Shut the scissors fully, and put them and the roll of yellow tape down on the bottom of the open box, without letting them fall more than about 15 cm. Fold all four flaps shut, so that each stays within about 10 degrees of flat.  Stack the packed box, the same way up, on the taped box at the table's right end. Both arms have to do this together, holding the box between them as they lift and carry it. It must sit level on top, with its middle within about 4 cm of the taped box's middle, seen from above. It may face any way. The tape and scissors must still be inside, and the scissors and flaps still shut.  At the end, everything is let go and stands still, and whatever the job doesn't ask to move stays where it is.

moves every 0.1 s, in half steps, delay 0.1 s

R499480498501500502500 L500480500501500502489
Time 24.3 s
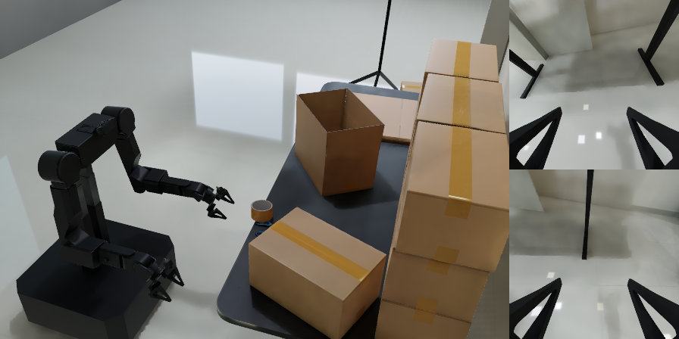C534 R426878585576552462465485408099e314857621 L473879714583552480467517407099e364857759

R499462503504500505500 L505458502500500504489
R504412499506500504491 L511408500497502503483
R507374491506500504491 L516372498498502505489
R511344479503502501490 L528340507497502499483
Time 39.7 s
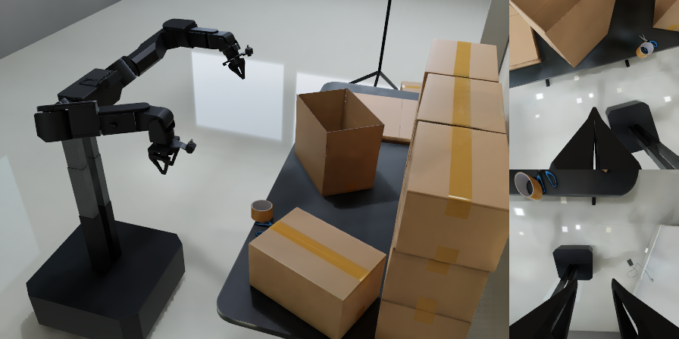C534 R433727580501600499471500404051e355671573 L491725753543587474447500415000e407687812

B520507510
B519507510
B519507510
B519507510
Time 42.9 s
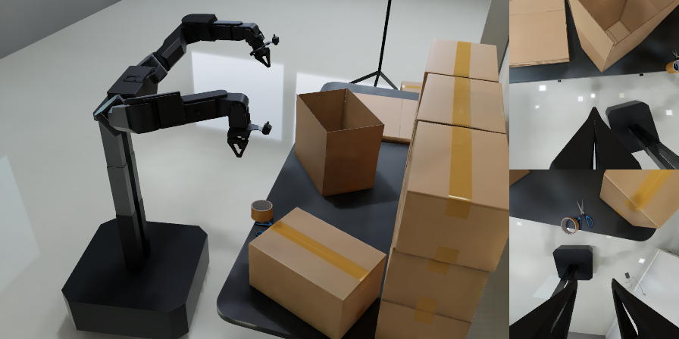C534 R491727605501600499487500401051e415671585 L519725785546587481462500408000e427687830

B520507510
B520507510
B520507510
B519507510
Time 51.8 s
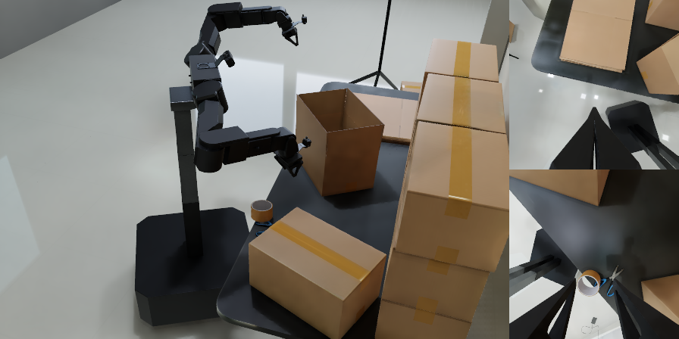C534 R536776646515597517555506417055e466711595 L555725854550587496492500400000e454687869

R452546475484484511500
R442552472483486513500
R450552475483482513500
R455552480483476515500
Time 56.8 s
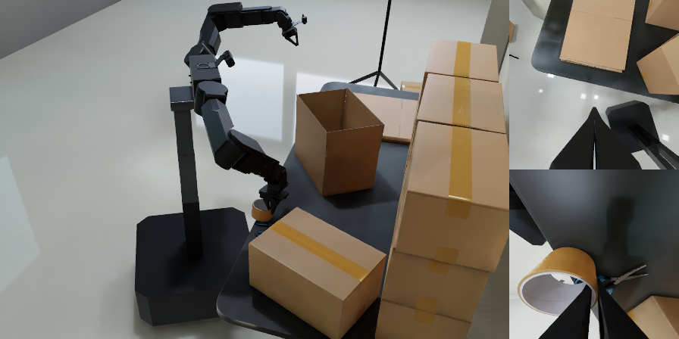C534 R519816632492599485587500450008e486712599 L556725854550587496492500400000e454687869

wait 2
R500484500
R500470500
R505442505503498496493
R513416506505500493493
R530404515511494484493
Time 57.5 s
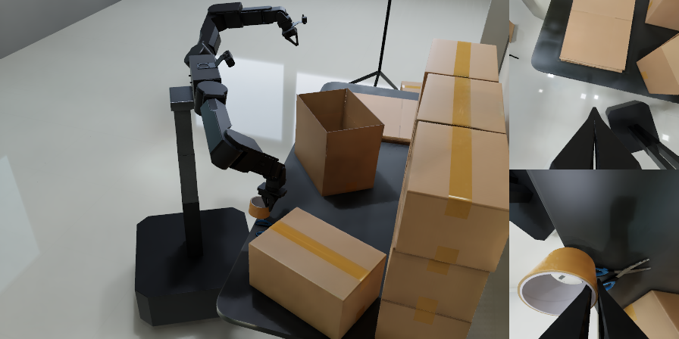C534 R517810632489598484588502452008e482711598 L556725854550587496492500400000e454687869

R537406523516484480494
R540408529517480474494
R542412530517478471494
R536416529517476471494e450486497
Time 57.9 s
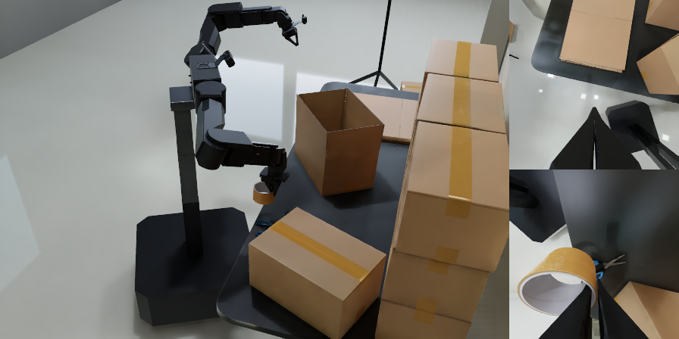C534 R522792637502600495594496466008e469708596 L556725854550587496492500400000e454687869

R534418524517476471494e454486498
R521428518513474474494
R524430516513476472494
R531422520514476468494
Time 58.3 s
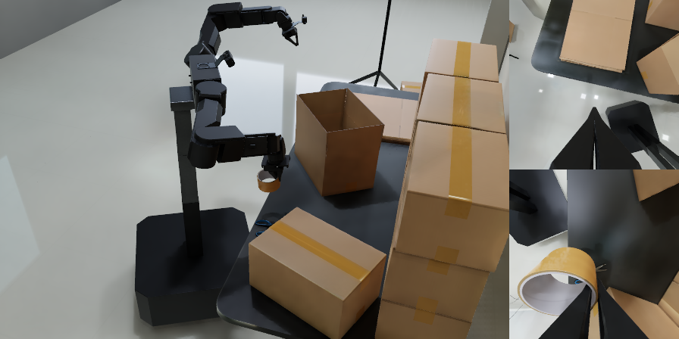C534 R527779642519598509597483484008e461708595 L556725854550587496492500400000e454687869

R531424520514476468494
R527424519514478468494
R527424517512478468494
R527422519512476468494
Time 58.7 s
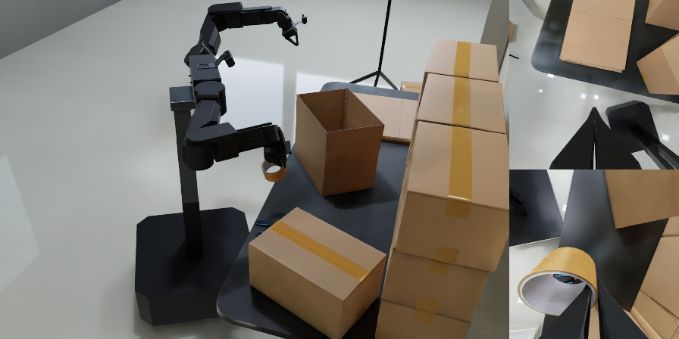C534 R531768646532592522595468498008e456709595 L556725854550587496492500400000e454687869

R527422519512476468494
R527422517510478465494
R527420517510478467494
R527418519508476467494e496508499
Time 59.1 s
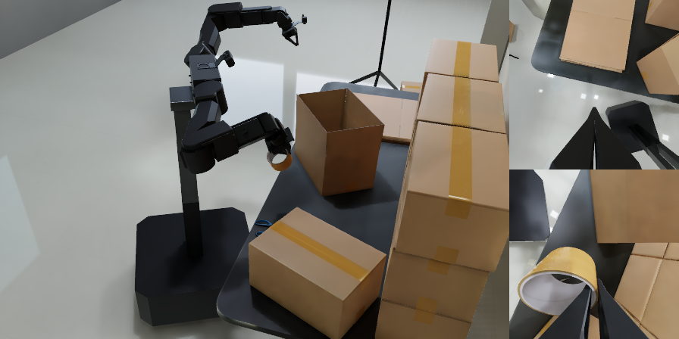C534 R535755651543583536586450513008e453712595 L556725854550587496492500400000e454687869

R531414522506476467494e506504499
R528416527503472470494
R533416530501470470494
R540408538501470470494
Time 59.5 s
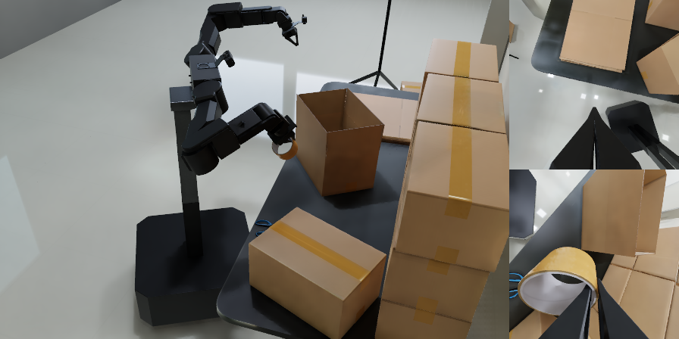C534 R539742655549572548571434526008e455714595 L556725854550587496492500400000e454687869

R543412534499470473494
R547430543492468478494
R553442548489468482494
R551462556483468491494
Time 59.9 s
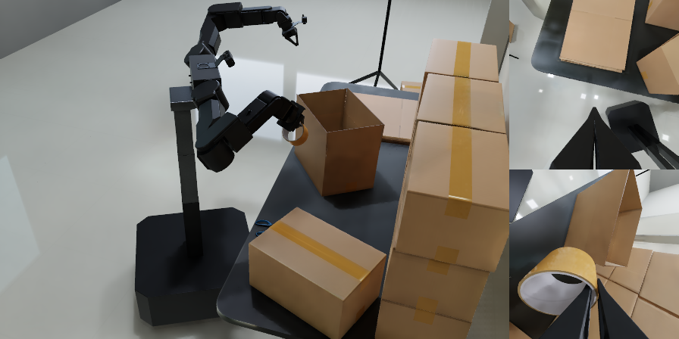C534 R549729664546568557551427546008e469710596 L556725854550587496492500400000e454687869

R553472556481470495494
R535476541489480494494
R534482538488484498494
R542486540480480500494
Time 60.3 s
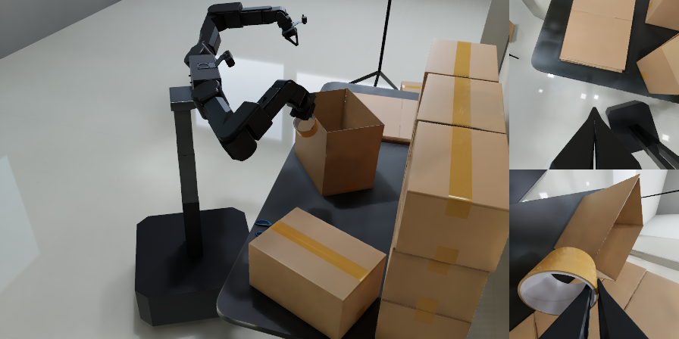C534 R556727672539574556541432561008e484704599 L555725854550587496492500400000e454687869

R539482544486484500494
R536476551484484499494
R542474538478486500494
R539472542484488501494
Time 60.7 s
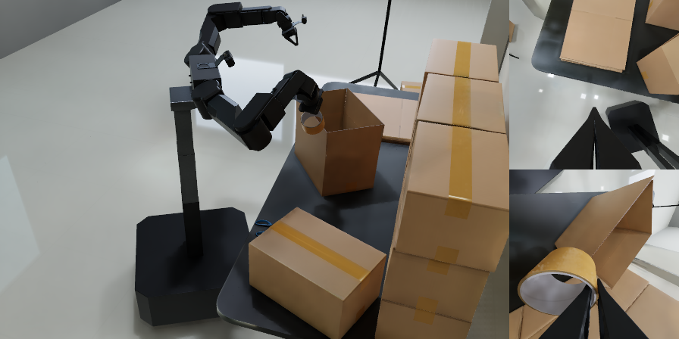C534 R563727678531582548535443574008e497697606 L555725854550587496492500400000e454687869

R534476549479486502494
R540480539472488507494
R549480555468490509494
R554480564465492504494
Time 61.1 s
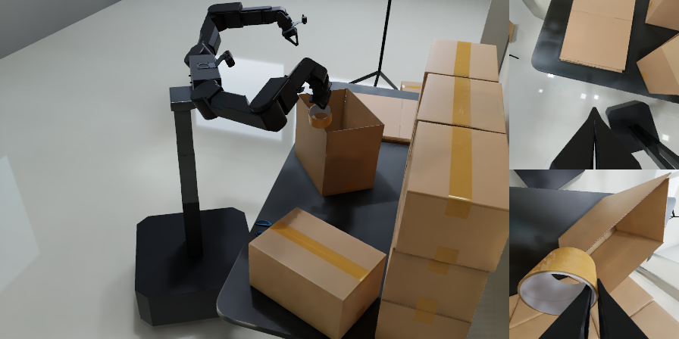C534 R570726687521591535531459586008e510686618 L556725854550587496492500400000e454687869

R534484536479498502494
R540482529484500497494
R550484529482500497494e523446575
R562482550478498496494e532436605
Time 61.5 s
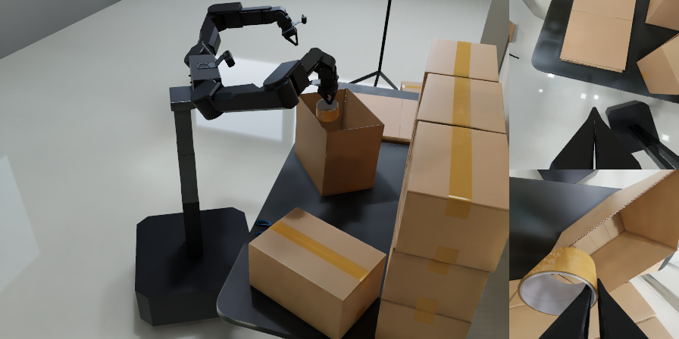C534 R578726695517596520528476593008e521675634 L555725855550587496492500400000e454687869

R537478541487498496494
R540482529489502494494
R549488531489504496494
R560492551485502495494
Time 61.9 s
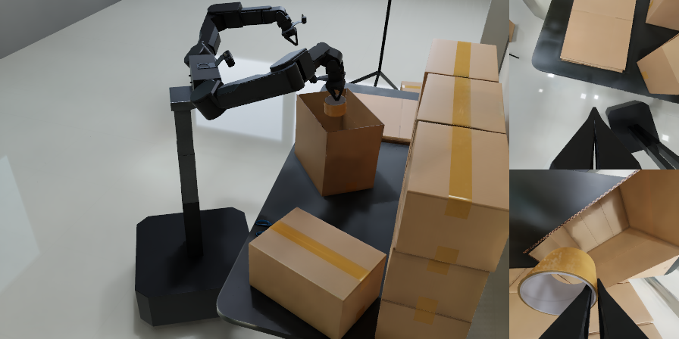C534 R587726703518598510527486595008e526668649 L555725855550587496492500400000e454687869

R540492548489498496494
R537512533492502499494
R545524532492504501494
R545526534494504501494
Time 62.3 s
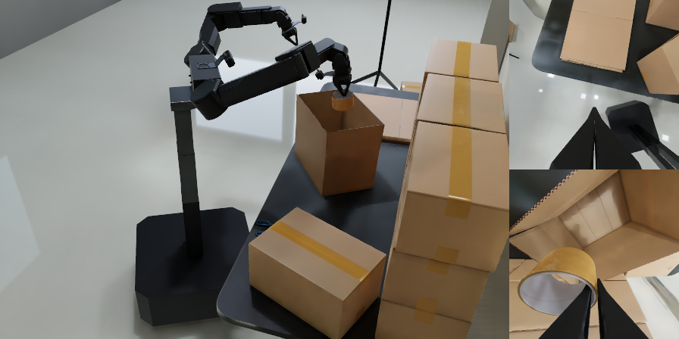C534 R596727712519598501527494596008e532667665 L555725855550587496492500400000e454687869

R525540533495500503494
R514554511499502508494
R510570502498502512494
R506574499498502512494
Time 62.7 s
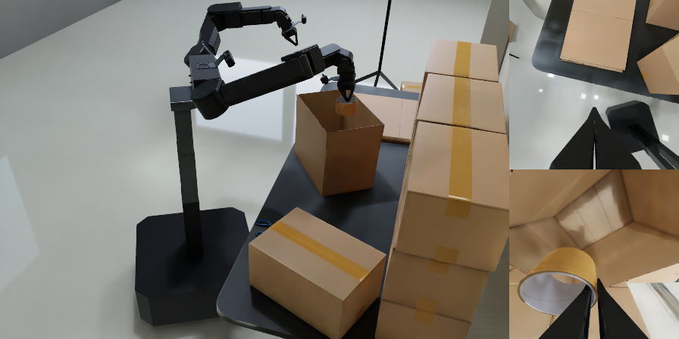C534 R599736716514599499526497596008e537671672 L555725855550587496492500400000e453687869

R503568507498500510494
R501568506501500508494e526552501
R501546504e519540497
R497550508504500509494
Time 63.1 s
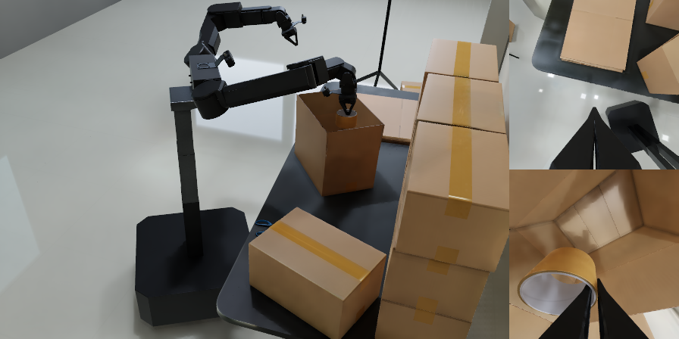C534 R600753716507600496526502597008e542681674 L555725855550587496492500400000e453687869

R501550504503500507494
R504562501503502507494
R498546502503502507494
R500542502501502504494
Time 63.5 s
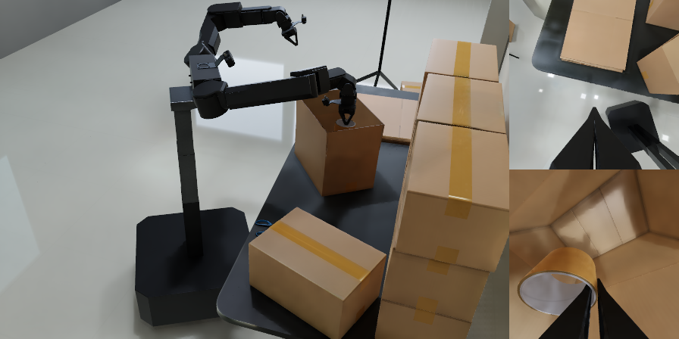C534 R599763715503600496526503596008e545688674 L555725855550587496492500400000e453687869

R505546505502502502494
R503548507
R497560508501500506494
R500550512501500504494
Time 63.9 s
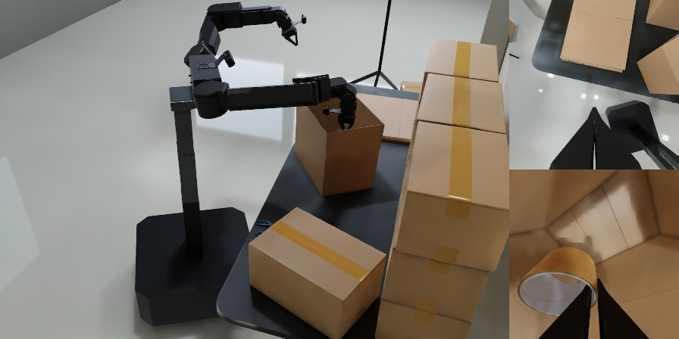C534 R599775714500600496527504596008e548696675 L555725855550587496492500400000e453687869

R502542511
R500538510502500502494
R502528511
R504520511500500502494
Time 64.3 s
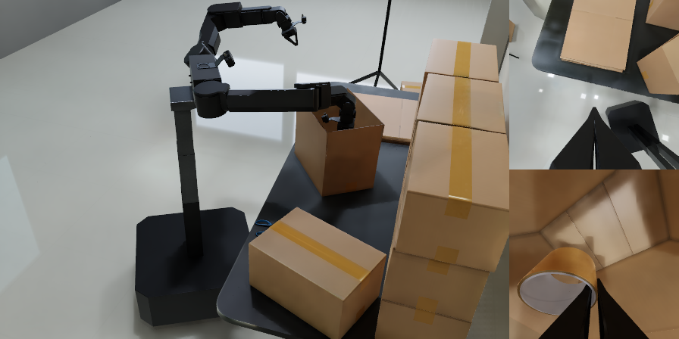C534 R599784715498600495527505596008e549702677 L555725855550587496492500400000e453687869

R502516511
R503512509e503516505
R503512505
R499510506
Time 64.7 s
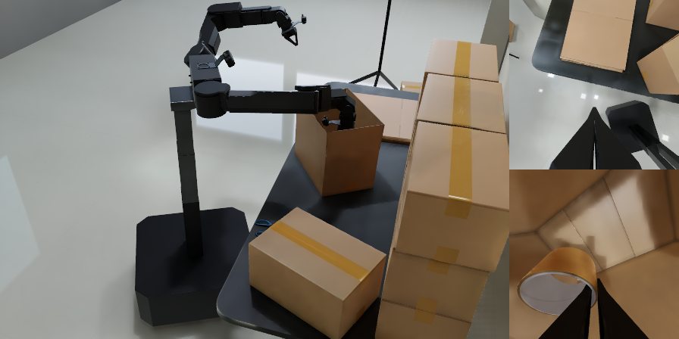C534 R600787715498600494526506596008e550705678 L555725855550587496492500400000e453687869

R504506503
R505504505
R503508505
R501504504502500500529
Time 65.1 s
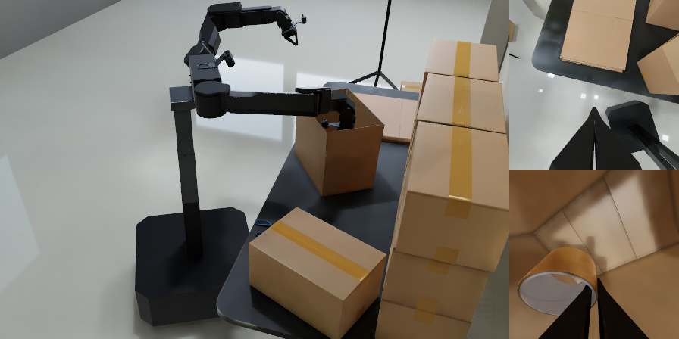C534 R599790715497600494527506596008e550707678 L555725855550587496492500400000e453687869

R501498506502500500529
R503494505500502500522
R503494507
R503494507
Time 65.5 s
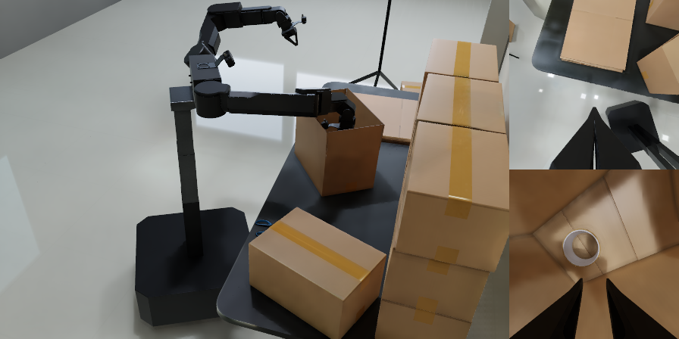C534 R599791715496600494527506596035e550707678 L555725855550587496492500400000e453687869

R503494509
R503494505
R501494504
R502496502
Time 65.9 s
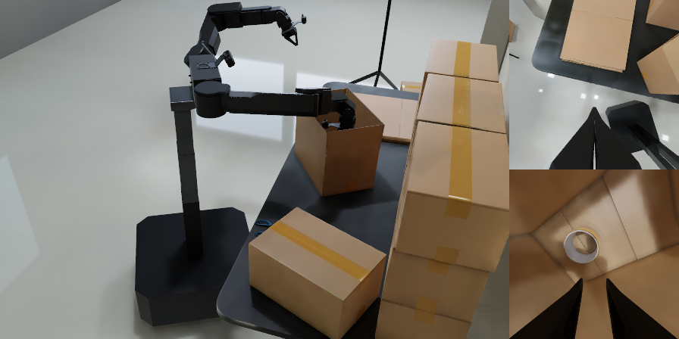C534 R600791716496600494527506596035e550707679 L555725855550587496492500400000e453687869

R502496502
R502496500
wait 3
R500478500503496496500
R500458502503494494500
R500416502504488489500
R507382495507486483500
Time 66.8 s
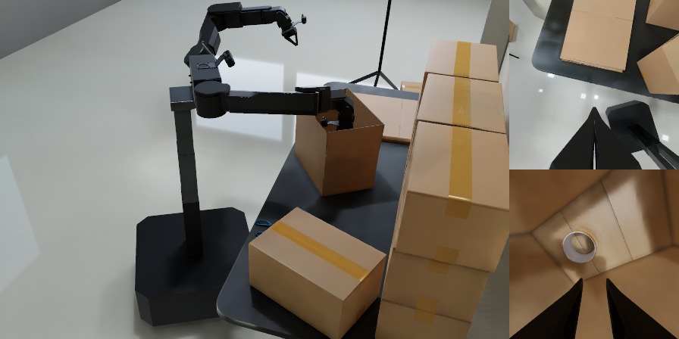C534 R599787718498600495523505597035e550704678 L555725855550587496492500400000e453687869

R508366487508486479500
R504370489508486479500
R497374493508484477500
R497374493507482475500
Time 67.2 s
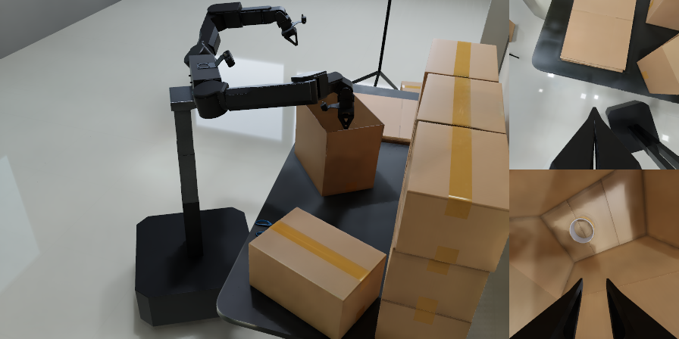C534 R600763718512599500514498599035e545690670 L555725855550587496492500400000e453687869

R494376487507482473505
R491380482507484471505
R471402456506486477510
R455422433506488481508
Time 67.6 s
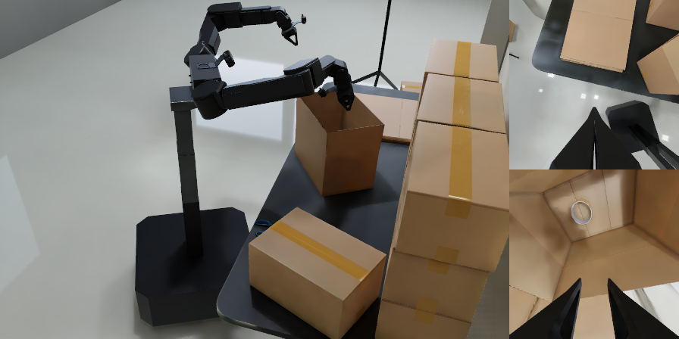C534 R599740716529595506502493600040e537678659 L555725855550587496492500400000e453687869

R453456420506492487510
R457478425506494491507
R460490432503494492500
R470490454503496494500
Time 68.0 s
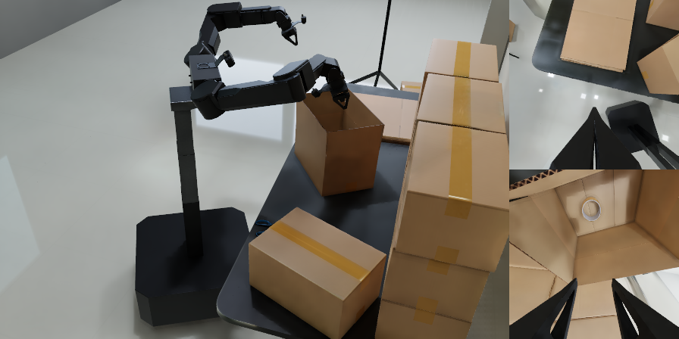C534 R591732702537592512495489599052e527676641 L555725855550587496492500400000e453687869

R477494447503502494505
R477504437505502495505
R472506418507504493500
R481504436505506495500
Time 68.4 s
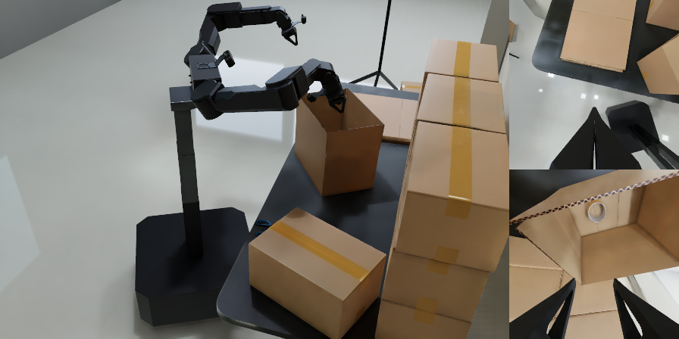C534 R587732691541590515496486599056e520678630 L555725855550587497492500400000e453687869

R473504448505502497508
R467502445507500495508
R461504432509504496505
R448506438513504496507
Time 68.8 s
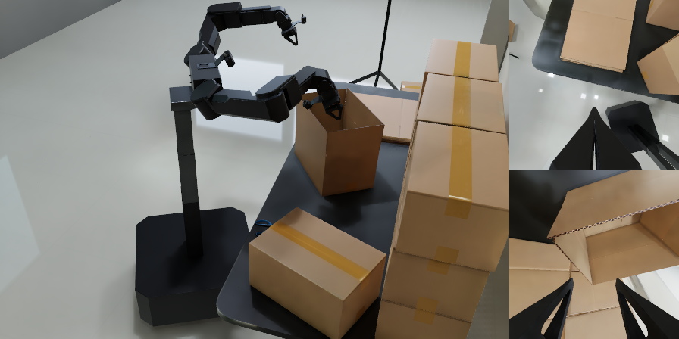C534 R583733680543588518497482598064e510683619 L555725855550587496492500400000e453687869

R432502461515498497507
R425500468517494497500
R430496461517498497500
R433494455516502499500
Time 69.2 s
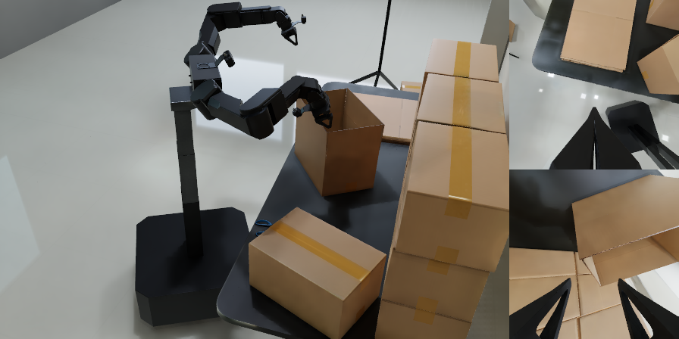C534 R572735673543586525496474596070e499690609 L555725855550587496492500400000e453687869

R435494454518504499500
R459494468513502498500
R462496463509504498500
R458496452509506497500
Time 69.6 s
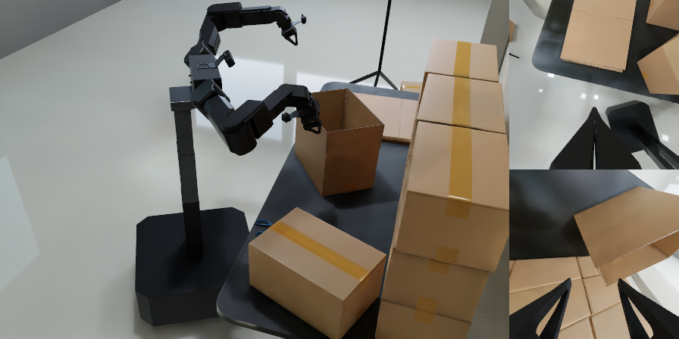C534 R562735665542585532499465594070e483701600 L555725855550587496492500400000e453687869

R448498440513510498500
R465500457508508499500
R471512468504506501500
R466526461499504504500
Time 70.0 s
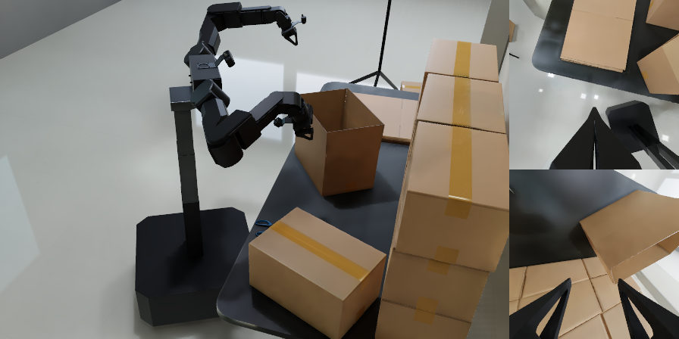C534 R555736656543584534504461592070e473709596 L555725855550587496492500400000e453687869

R458538450501506506500
R462554452500508510500
R466564463495504515500
R465574469492502519500
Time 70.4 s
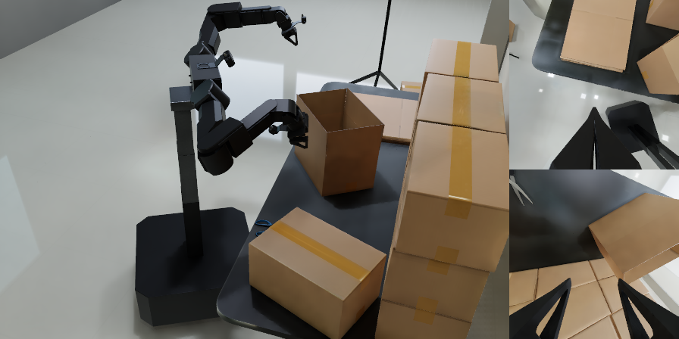C534 R549744647540587530508464593070e465715595 L555725855550587496492500400000e453687869

R474556477496504513500
R474556475496502513500e478496500
R473564471491500515500e482490501
R469574460491504519500
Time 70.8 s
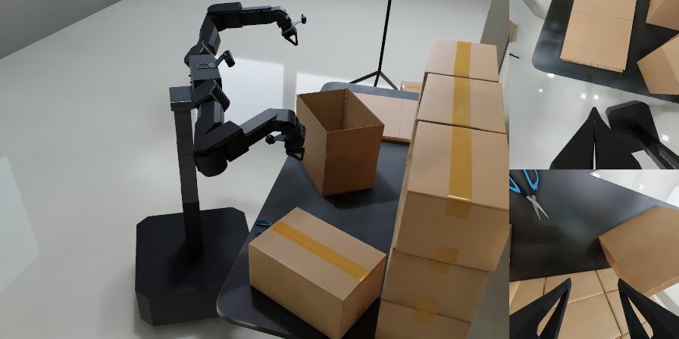C534 R545754643532591526510469595070e463715595 L555725855550587496492500400000e453687869

R479544468494504511500
R475554469493504515500
R474562465491500517500
R467576459490502523500
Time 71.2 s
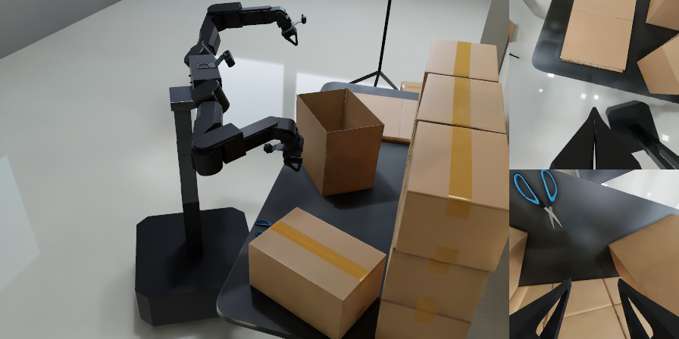C534 R542763638525595520511476596070e462714595 L555725855550587496492500400000e453687869

R474554467493504517500
R473552469493500515500
R470560462491498517500
R463574457490500523500e508480501
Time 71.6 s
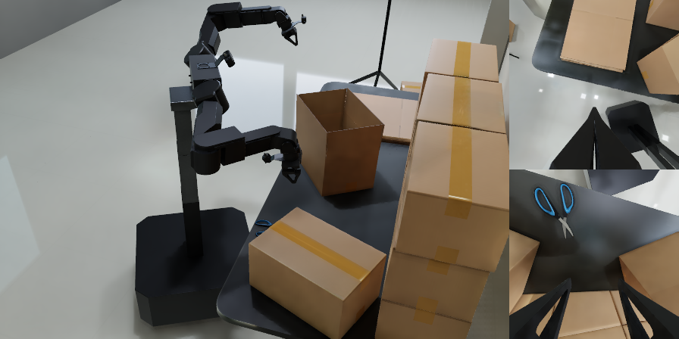C534 R539773633515598515511484598070e462713595 L555725855550587496492500400000e453687869

R472554466493502515500e508482501
R475548469491500515500
R483550472492494513500
R474568465489494518500
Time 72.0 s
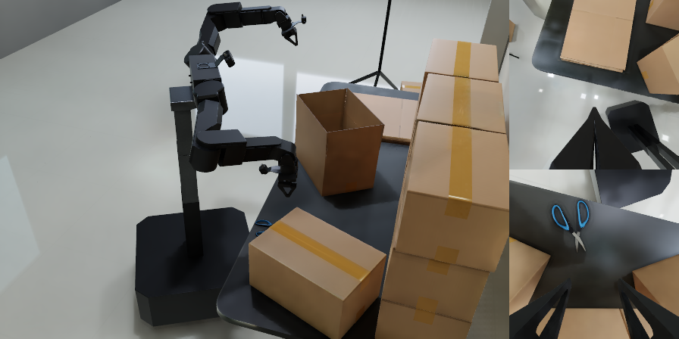C534 R534785627505599509511490599070e464711595 L555725855550587496492500400000e453687869

R476550475491496517500
R481552482493494515500
R484558487496490513500
R479564484495490517500
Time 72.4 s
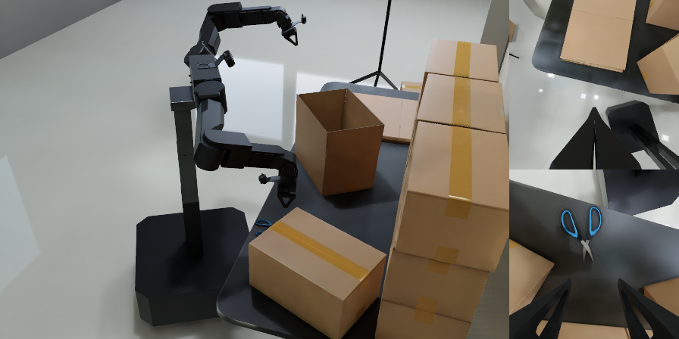C534 R531795623496600504507496600070e470710596 L555725855550587496492500400000e453687869

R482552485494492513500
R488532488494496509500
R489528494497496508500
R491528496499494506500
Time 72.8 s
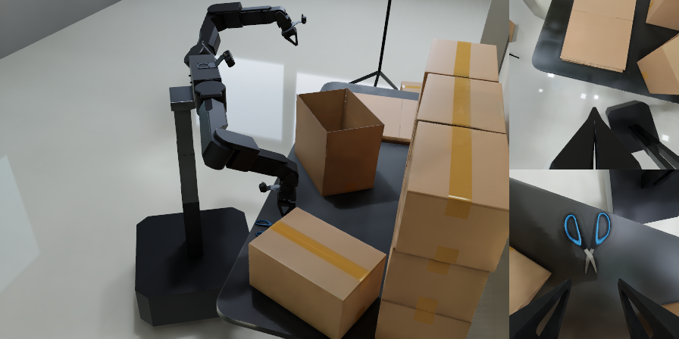C534 R530803621489599501502499600070e477710597 L555725855550587496492500400000e453687869

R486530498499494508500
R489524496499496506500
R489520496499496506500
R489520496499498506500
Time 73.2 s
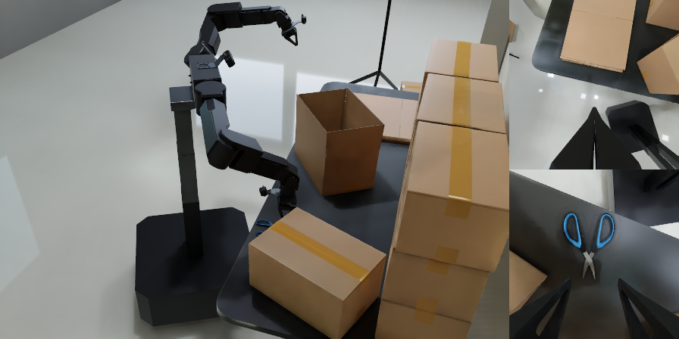C534 R529808621486599500497500600070e481710598 L555725855550587496492500400000e453687869

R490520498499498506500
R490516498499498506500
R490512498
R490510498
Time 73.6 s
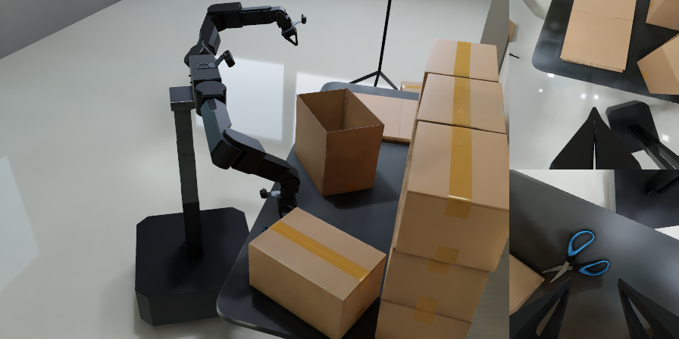C534 R529810621485599499496500600070e483710598 L555725855550587496492500400000e453687869

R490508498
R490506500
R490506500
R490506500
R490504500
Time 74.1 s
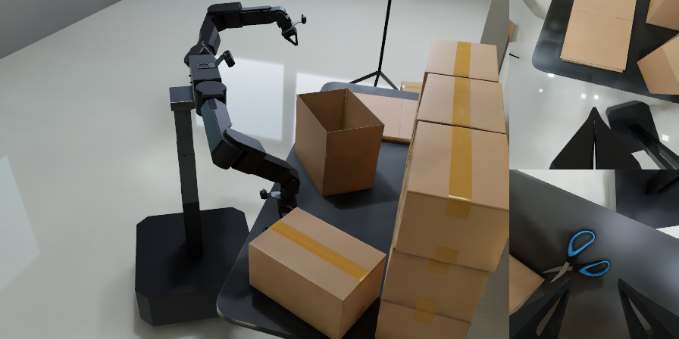C534 R529811620484599499496501600070e484710598 L555725855550587496492500400000e453687869

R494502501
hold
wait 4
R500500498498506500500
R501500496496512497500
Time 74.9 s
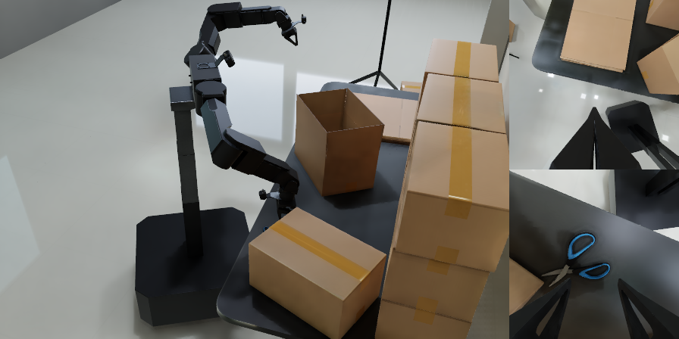C534 R528811620483599499497501600070e484710598 L555725855550587496492500400000e453687869

R503500494497522493500
R501500494495530493500
R500500490494534491500
R500500490496534491500
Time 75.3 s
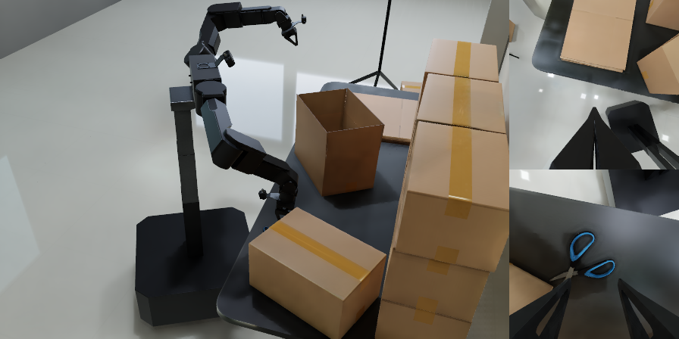C534 R529812618488599498517504598070e484710598 L555725855550587496492500400000e453687869

R500498488496534491500
R503498484494534489500
R503498484492534486500
R502498486492534486500
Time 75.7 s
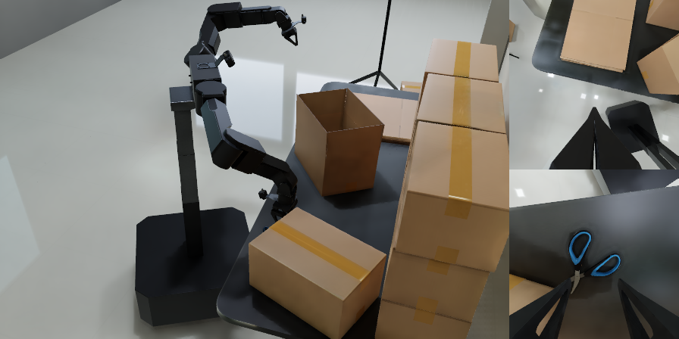C534 R529813615493600496542507591070e484710598 L555725855550587496492500400000e453687869

R505496485493532484500
R505496483493532482500
R506496479493534482500
R505494474491534482500
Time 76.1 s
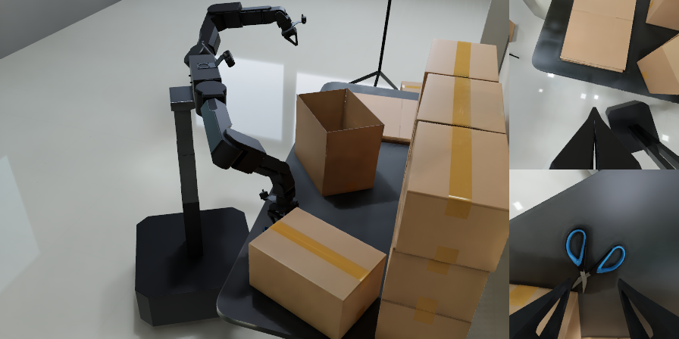C534 R529815613502599490566506575070e484710598 L555725855550587496492500400000e453687869

R507494471489534480500
R510494469489536480500
R508504467489532484500
R508514467490526486500
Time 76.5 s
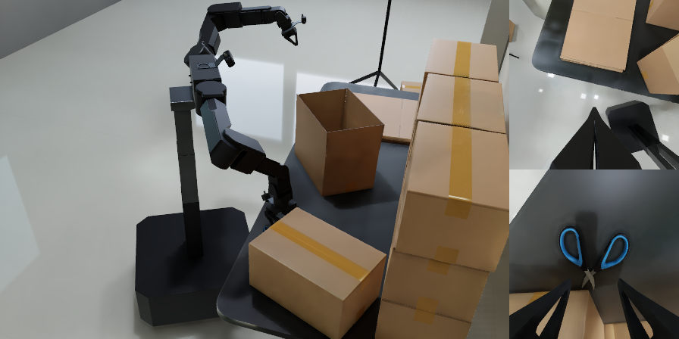C534 R530815610510598482580502560070e483710598 L555725855550587496492500400000e453687869

R507520475493514493500
R498522479496504499500
R504518491
R504514491
